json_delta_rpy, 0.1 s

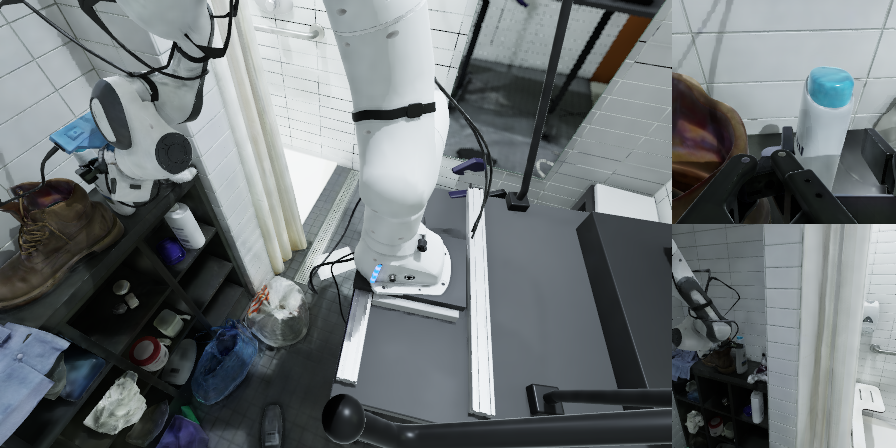R 679 -17 469, 88 -21 -41, -24 -97 0, 54. Camera 14 428 997, 14 -59 -80, -97 -23 0

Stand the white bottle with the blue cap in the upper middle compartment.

{"arm": {"position": {"x": 1.5, "y": -0.5, "z": -0.4}, "grip": 0.62}}
